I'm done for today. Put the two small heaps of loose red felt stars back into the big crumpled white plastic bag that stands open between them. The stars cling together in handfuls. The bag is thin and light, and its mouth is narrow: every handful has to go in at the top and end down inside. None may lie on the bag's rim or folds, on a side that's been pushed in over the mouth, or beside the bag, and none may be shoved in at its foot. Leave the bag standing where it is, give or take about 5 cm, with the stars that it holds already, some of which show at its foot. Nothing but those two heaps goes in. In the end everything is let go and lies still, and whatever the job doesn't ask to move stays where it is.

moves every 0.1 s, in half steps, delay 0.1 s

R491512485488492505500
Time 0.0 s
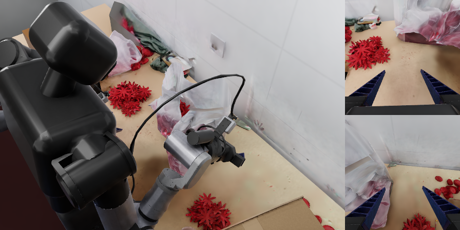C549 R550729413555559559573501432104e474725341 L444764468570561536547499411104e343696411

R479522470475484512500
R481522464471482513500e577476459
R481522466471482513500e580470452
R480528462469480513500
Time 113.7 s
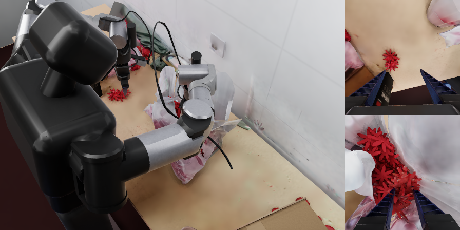C549 R524757468501596528592489537048e513674388 L446761514500600500530500404103e390664501

hold
R494502501
R496502500
hold
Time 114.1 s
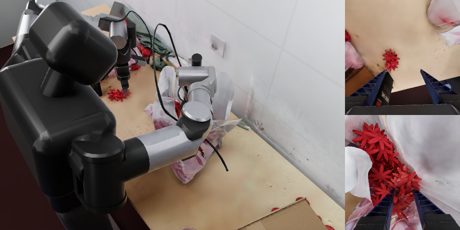C549 R524759468501596527592488537048e512676389 L446761513500600500530500404103e390664501

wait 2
R500506500 L498502504
R502510502 L497504506
R504510504 L493504509
R504508502 L493504507
R502508502 L493504507
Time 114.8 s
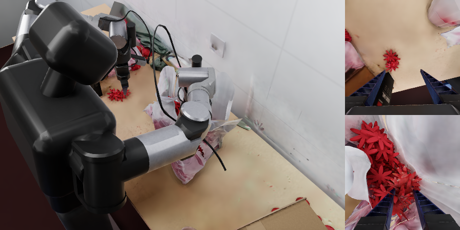C549 R524760468501596527592488537048e511676389 L446761515500600500529500404103e390664501

R502510502 L493506507
R502512502 L491506509
R504510502 L491504507
R504510502 L491504507
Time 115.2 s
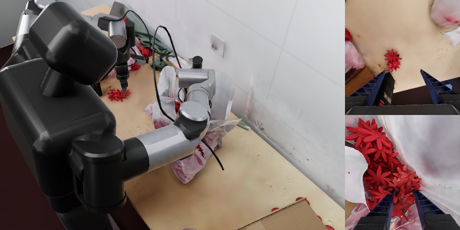C549 R525762469501596527592488537048e510677390 L445761516500600500529500404103e390664501

R504510502 L491506507
R502510502 L491506509
R500508502 L493504507
R500510502 L493504507
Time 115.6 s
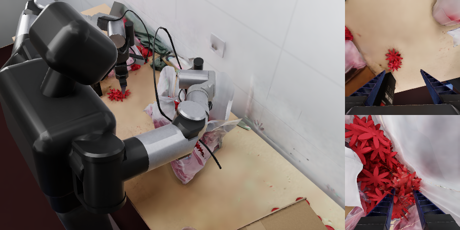C549 R525764469501596527592488537048e509678391 L444762517500600500529500404103e389664501

R502510502 L491506507
R502512502 L491506509
R500500500 L500500500
R500500500 L500500500
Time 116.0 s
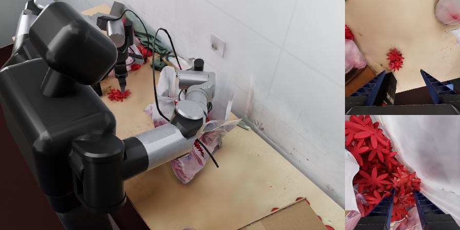C549 R526765470501596527592488537048e508678392 L443762518500600500530500404103e389664501

hold
hold
hold
L493506507
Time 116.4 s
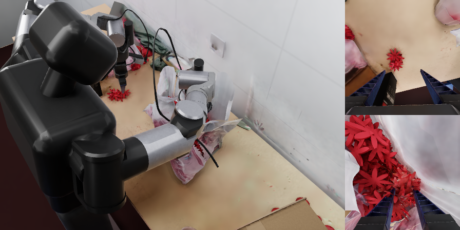C549 R525765470501596527592488537048e508678392 L443762519500600500530500404103e389664501

L487508511
L485508511
L487506511
L489506509
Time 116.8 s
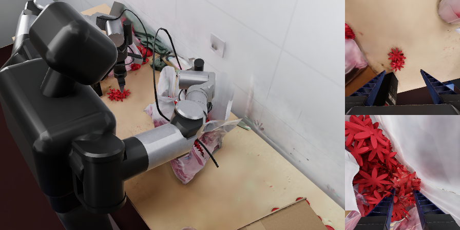C549 R526765470501596527592488537048e508678392 L442763520500600500529500404103e389665501

L489506509
L489506509
L489504509
L489504507
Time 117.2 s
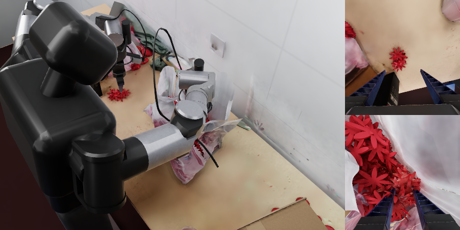C549 R526765470501596527592488537048e508678392 L440764522500600500529500404103e388665501

L492502505
L496502500
hold
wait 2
R500500500500500500517 L498538504498496500489
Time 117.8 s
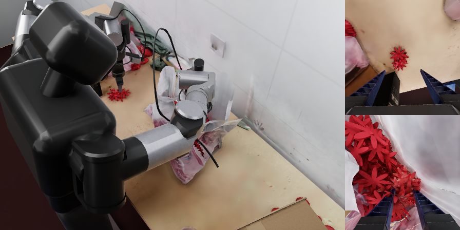C549 R526765470501596527592488537048e508678392 L439764522500600500530500404103e388666501

R500500500500500500517 L499576508498492502489
R500500500500500500514 L494578505500494502494
L496560502
R500478498 L498532502
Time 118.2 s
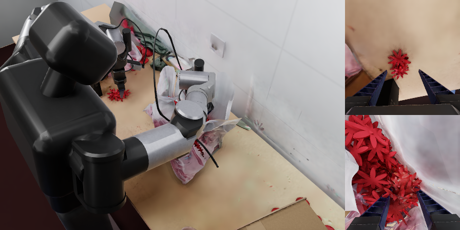C549 R526765470501596527592488537064e508678392 L439777523500600499533499406092e391672500

R497456494 L500510500
R499436492 L500500502
R497428492
R497412490
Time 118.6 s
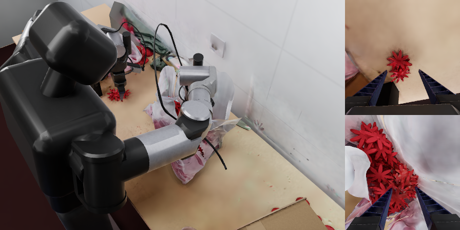C549 R525757468501596527592489537064e513674389 L439780523500600499533499406092e392674500

R495400488
R495394488
R497394486
R497394486
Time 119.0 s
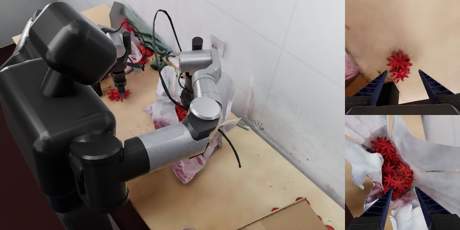C549 R525737464501596527592489537064e518665384 L439780523500600499533500406092e392674500

R497396486
R497436494
R502478500e500500500
Re498510502
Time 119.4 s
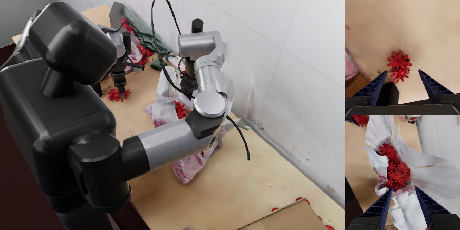C549 R525722462501596527592488537064e521658382 L439780523500600499533499406092e392674500

R496500502
hold
hold
hold
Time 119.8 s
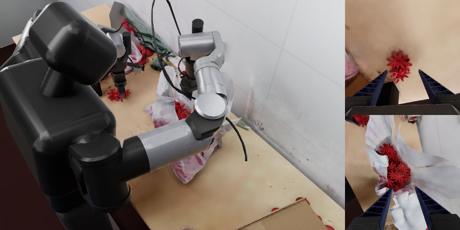C549 R524722462501596527592489537064e521659382 L439780523500600499533499406092e392674500

hold
L500504502
L500508502
L500512500
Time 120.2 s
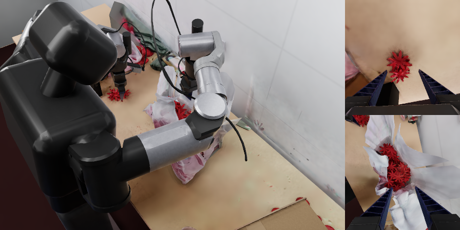C549 R524722462501596527592488537064e521659382 L439780523500600500533499406092e392674500

L498510500
L498510500
L496512500
L496514498
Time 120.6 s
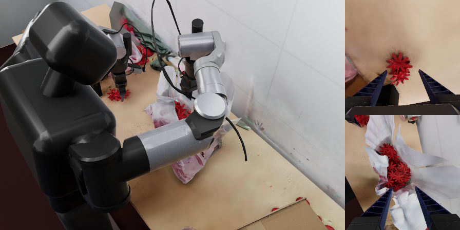C549 R524722462501596527592488537064e521659382 L440782524500600500533499406092e393675499

L496510500
L498510500
L498512500
L496514500
